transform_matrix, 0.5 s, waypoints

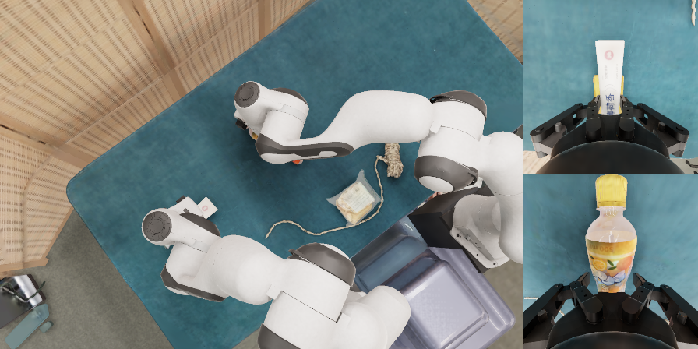R 522 115 33, -29 -13 -95, 42 -91 0, 85. L 459 501 62, -1 0 -100, -99 -15 1, 38. Camera 318 311 1444, 10 -7 -99, -55 -83 0
right matrix: 0.863 0.417 -0.286 0.522 0.395 -0.909 -0.133 0.115 -0.315 0.002 -0.949 0.033; gripper: 0.085
left matrix: 0.148 -0.989 -0.007 0.459 -0.989 -0.148 0.003 0.501 -0.004 0.006 -1.000 0.062; gripper: 0.038

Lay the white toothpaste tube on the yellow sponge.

right matrix: 0.863 0.417 -0.285 0.522 0.395 -0.909 -0.133 0.115 -0.314 0.002 -0.949 0.031
left matrix: 0.146 -0.989 -0.001 0.461 -0.989 -0.146 0.001 0.501 -0.001 0.001 -1.000 0.051; gripper: 0.000
